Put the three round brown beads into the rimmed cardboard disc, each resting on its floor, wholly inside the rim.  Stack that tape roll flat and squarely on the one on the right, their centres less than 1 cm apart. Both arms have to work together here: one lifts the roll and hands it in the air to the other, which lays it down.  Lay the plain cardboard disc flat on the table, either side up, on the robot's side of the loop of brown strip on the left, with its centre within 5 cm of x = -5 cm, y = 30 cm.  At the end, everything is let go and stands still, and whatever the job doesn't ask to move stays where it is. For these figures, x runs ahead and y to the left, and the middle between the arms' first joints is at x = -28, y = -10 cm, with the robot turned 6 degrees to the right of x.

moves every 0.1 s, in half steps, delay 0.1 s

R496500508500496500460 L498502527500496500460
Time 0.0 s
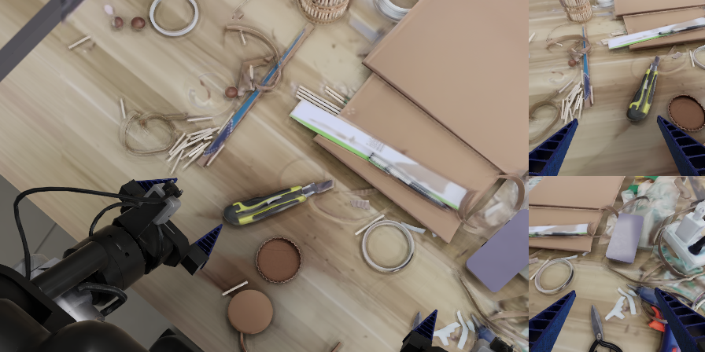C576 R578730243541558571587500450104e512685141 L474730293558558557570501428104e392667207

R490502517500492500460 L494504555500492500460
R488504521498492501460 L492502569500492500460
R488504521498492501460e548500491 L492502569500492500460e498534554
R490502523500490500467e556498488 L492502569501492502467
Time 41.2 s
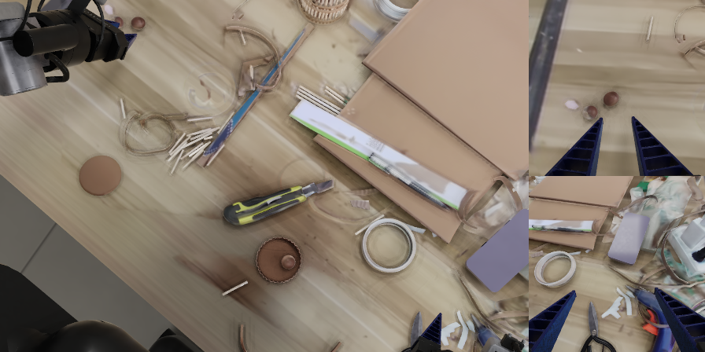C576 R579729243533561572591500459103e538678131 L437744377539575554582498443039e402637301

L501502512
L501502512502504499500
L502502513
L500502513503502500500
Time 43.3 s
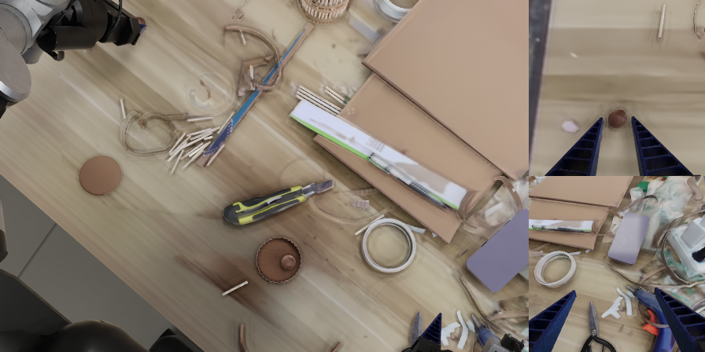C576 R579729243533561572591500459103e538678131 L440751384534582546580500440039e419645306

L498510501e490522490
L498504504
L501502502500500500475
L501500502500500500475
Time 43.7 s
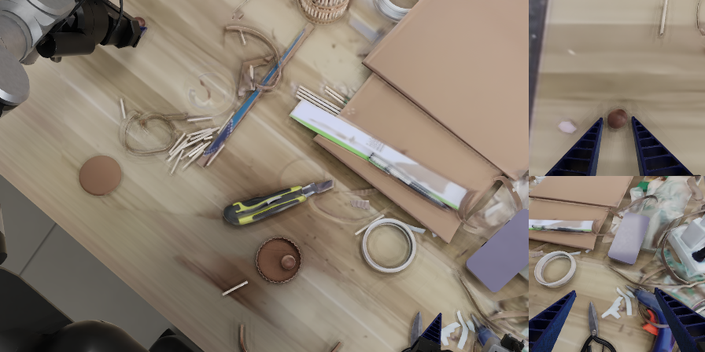C576 R579729243533561572591500459103e538678131 L440753384534582546580500440033e418648305

L500500503500500500487
L500500503500500500490
L500500500500500500490
L499500498500500500490
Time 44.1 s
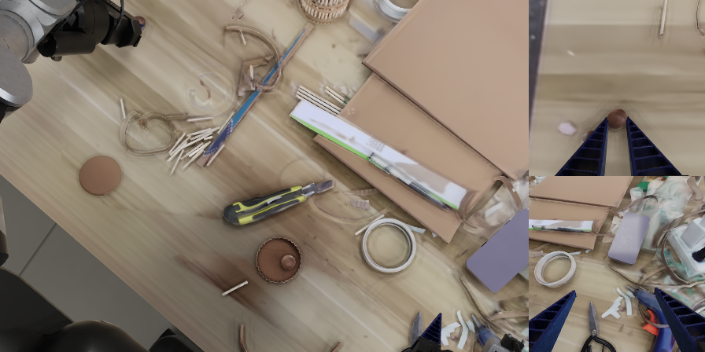C576 R579729243533561572591500459103e538678131 L440753385534582546580500440025e419649305

hold
hold
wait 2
L503472498
L504444495
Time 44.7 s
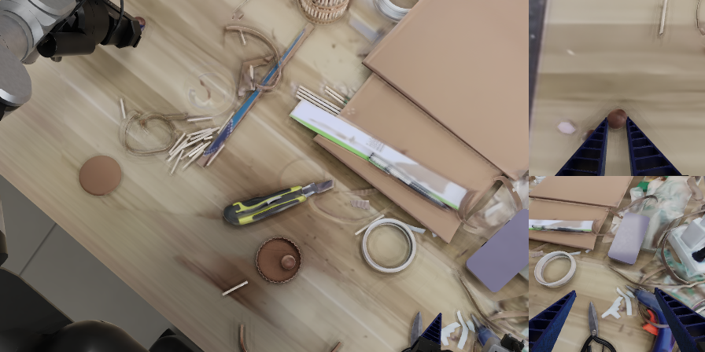C576 R579729243533561572591500459103e538678131 L440752384534582546580500440025e418647305

L518442477500504500490
L530458457497508500490
L539474443496516501490
L540482440498522504490
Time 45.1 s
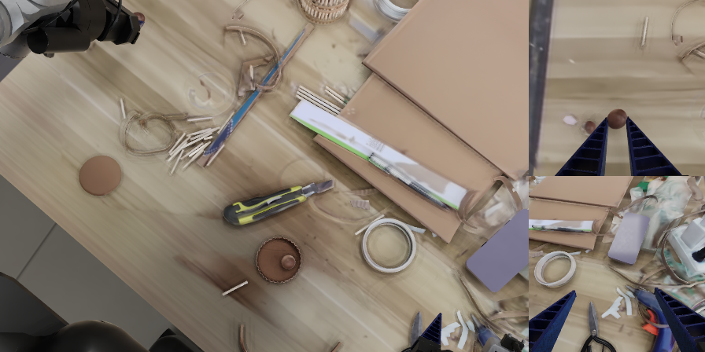C576 R579729243533561572591500459103e538678131 L443742379535582545578501437025e412633306

L540492437498522504490
L539498438498520501490e482480493
L536500438498520501490e485484494
L537500439497518502490
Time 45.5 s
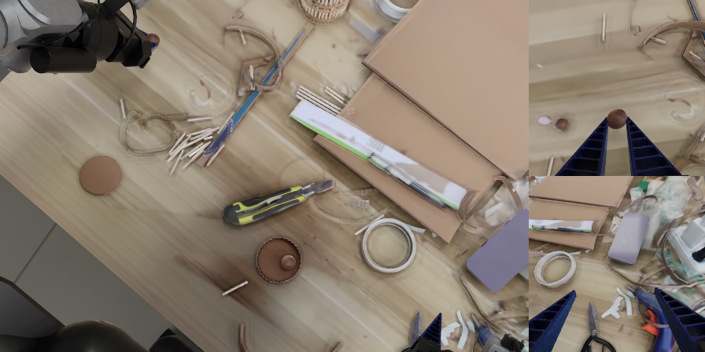C576 R579729243533561572591500459103e538678131 L451740367540584538567502426025e409626305

L539500438498518504490
L537500439500518503490
L536500438498518501490
L537500439498518504490
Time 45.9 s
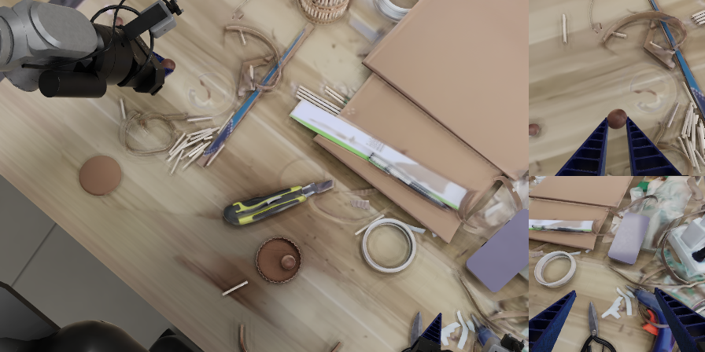C576 R579729243533561572591500459103e538678131 L459740355543584532557502418025e409623305

L537500439498518504490
L536500438496516505490
L536500438496516505490
L537498437496518505490
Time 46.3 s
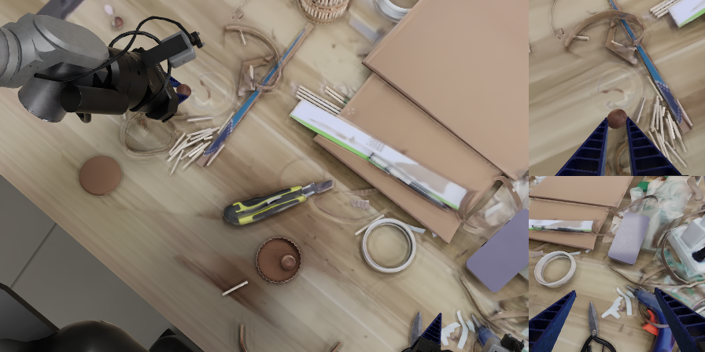C576 R579729243533561572591500459103e538678131 L466741343545585526546503411025e409622305

L539500438498518504490
L539500438497518502490
L540500437497520502490
L537500439500520503490e500512500
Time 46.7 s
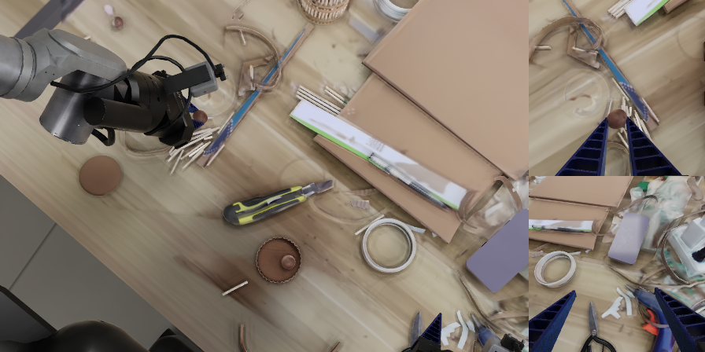C576 R579729243533561572591500459103e538678131 L473740331545587519534503406025e410621306

L537500437500518503490e497518500
L537500437497516502490
L539500435497518502490
L537500439498518501490
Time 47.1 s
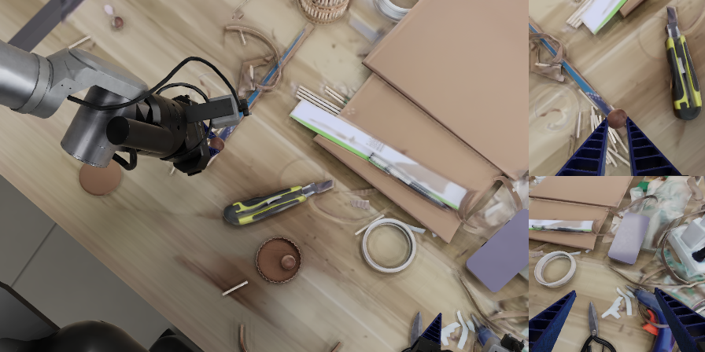C576 R579729243533561572591500459103e538678131 L481741318545588513521503402025e411624306

L536500438498520501490e505524504
L537498439498520504490e506528501
L537500437497516502490
L540498437498518501490
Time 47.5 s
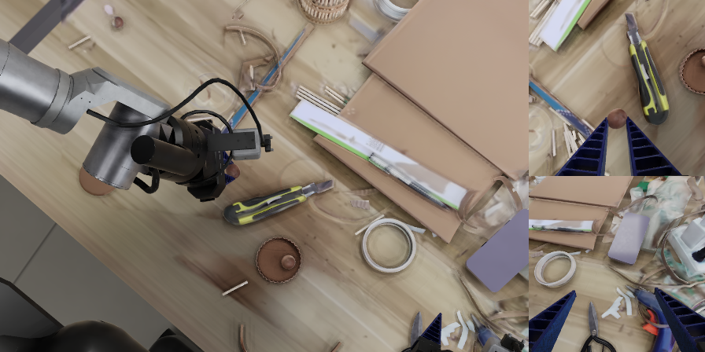C576 R579729243533561572591500459103e538678131 L488741306544589506508502400025e414628307

L536500435500518503490
L539500438500520503490
L537502439497520502490
L535504441498518501490e530534503
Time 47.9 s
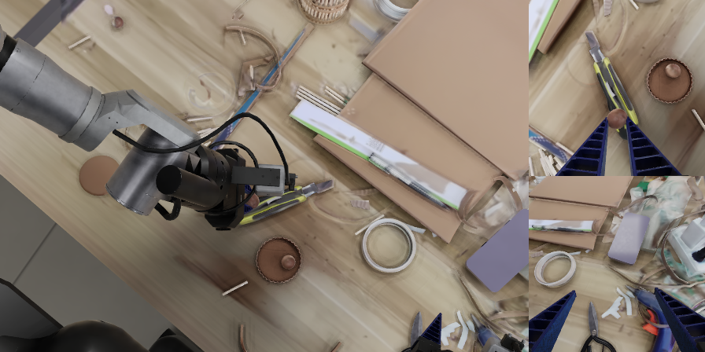C576 R579729243533561572591500459103e538678131 L495741295543590500496502400025e420631309

L519504466500510503490e509530498
L517506467498508501490
L522508466500512500490
L521508462498512501490
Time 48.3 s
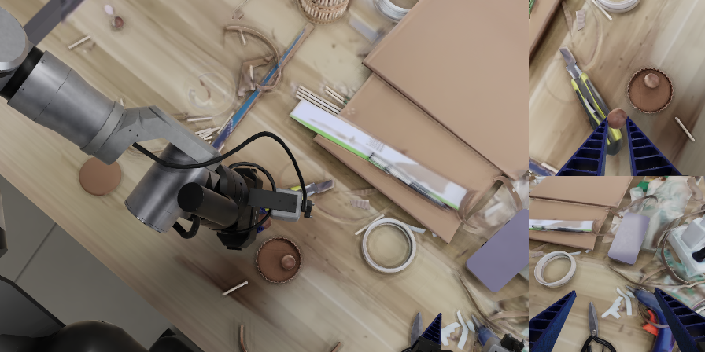C576 R579729243533561572591500459103e538678131 L501742285542591495486501401025e425637309

L511504482500506503490
L509504486501506502490
L510506483501506502490
L508506481500506500490
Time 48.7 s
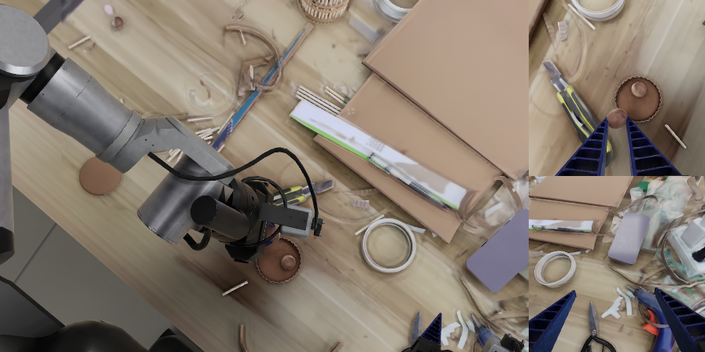C576 R579729243533561572591500459103e538678131 L504743280540591492480500402025e430639309

L508504487500504500490
L506504488500504503490
L504504489
L505504494500504500490
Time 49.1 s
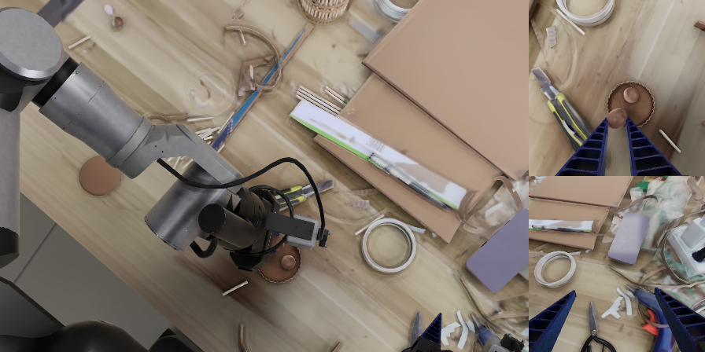C576 R579729243533561572591500459103e538678131 L505744277539591491478500403025e432640309

L504504492
L504504489500504500490
L504502492
hold
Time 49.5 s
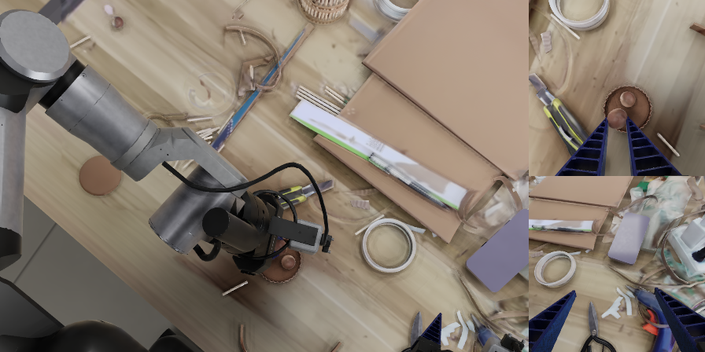C576 R579729243533561572591500459103e538678131 L506745276540591490476500403025e434641309

hold
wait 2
L494512499
L492520499
L490516497
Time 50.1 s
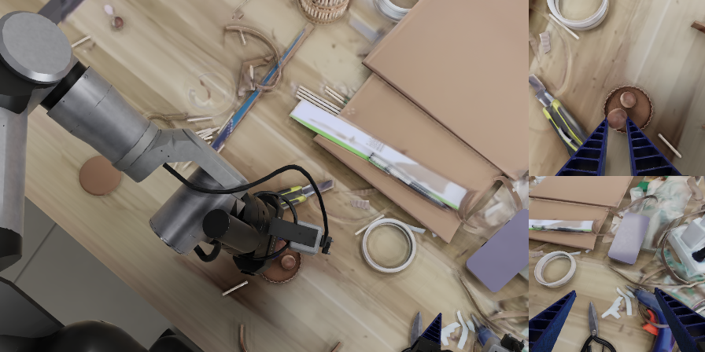C576 R579729243533561572591500459103e538678131 L506746276539591490475500403025e434642309

L496512498
L499514498
L499514498
L499508498
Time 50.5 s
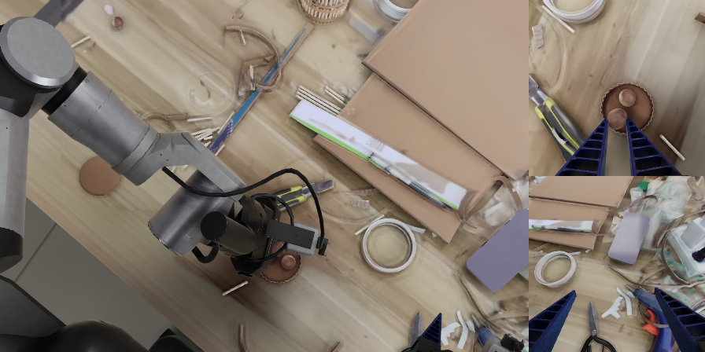C576 R579729243533561572591500459103e538678131 L505749276539591490475500403025e434644308

L500508497
L500510497
L499512498
L500512500
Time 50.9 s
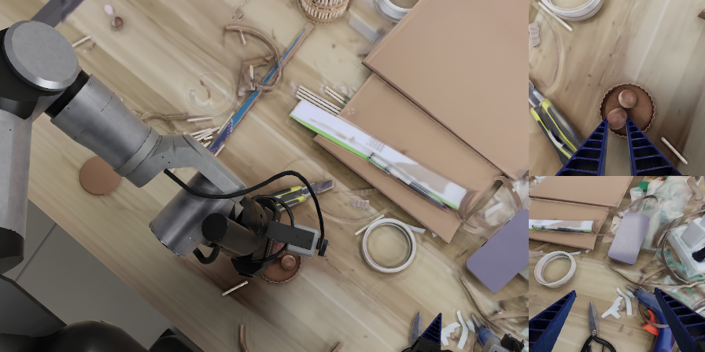C576 R579729243533561572591500459103e538678131 L506751276539591490475500403025e434645308

L499506498500500500514
L499502498500500500508e493508498
hold
hold
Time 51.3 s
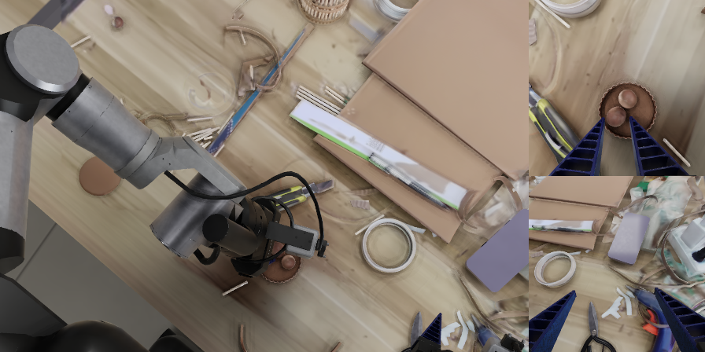C576 R579729243533561572591500459103e538678131 L505752276539591490475500403033e434646308

hold
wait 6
L497472502
L496444505
L491446524502494499500
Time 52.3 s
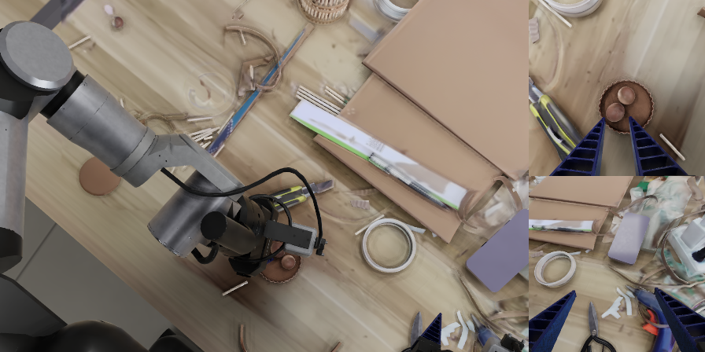C576 R579729243533561572591500459103e538678131 L504748276539592490476499403032e432644308

L477462540502488499500
L464478552503478498506
L465486554504470495506
L460496550500472497500
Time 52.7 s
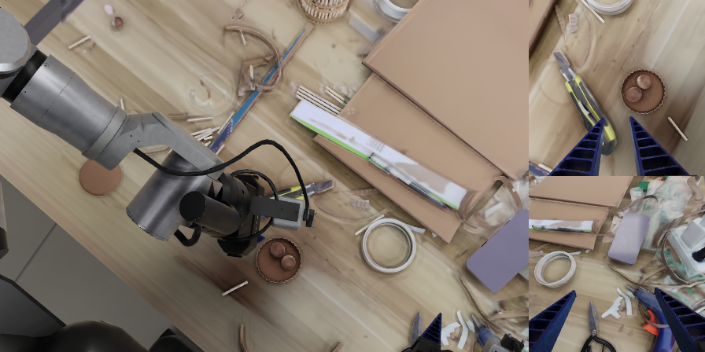C576 R579729243533561572591500459103e538678131 L499741285541591497488502401036e424637309

L460500553500474497500
L462500556502474496500e448494484
L459500556503476498500e451494485
L459500556500476497500
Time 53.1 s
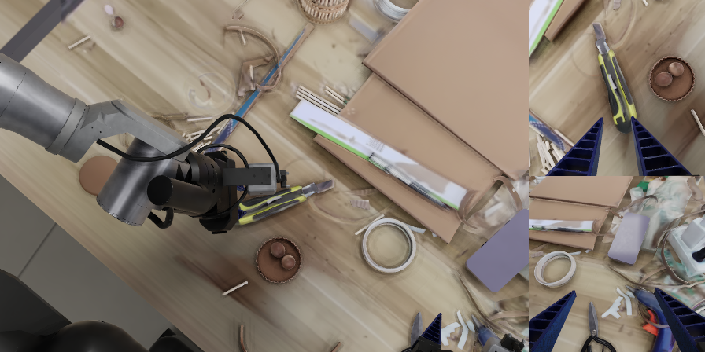C576 R579729243533561572591500459103e538678131 L491741296543590506508503400038e413635306

L462500556500474497500
L459502559503474498500
L461500557503476498500
L458502557503476498500
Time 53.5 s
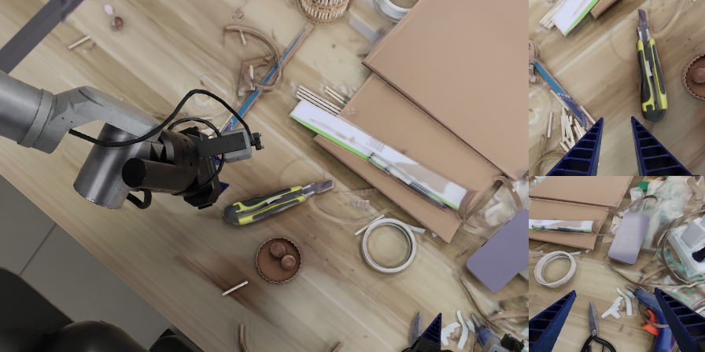C576 R579729243533561572591500459103e538678131 L482740308543589515526503404038e406632303

L462500559503476498500
L458502557502474499500
L459500559502474496500
L459500559502476496500
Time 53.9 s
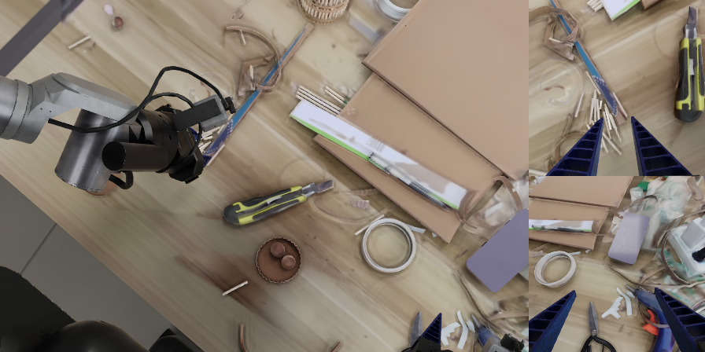C576 R579729243533561572591500459103e538678131 L474740320541588524544504410038e401630301

L459500559502476499500
L459500559503474498500
L459500559503474498500e484502489
L458500557502476499500
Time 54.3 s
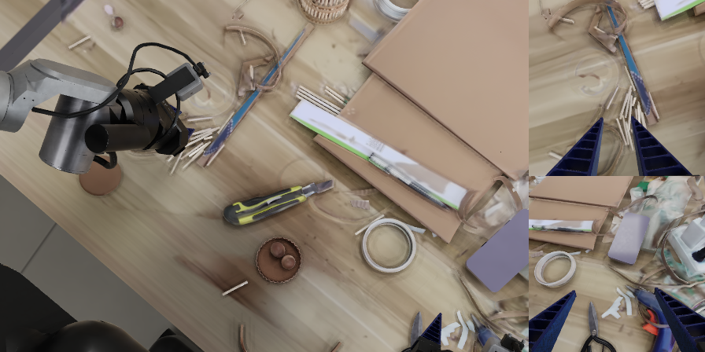C576 R579729243533561572591500459103e538678131 L467740330538587532558504419038e399628300

L459500559503476498500
L457500560503474498500
L459500559503474498500
L460498560503476498500
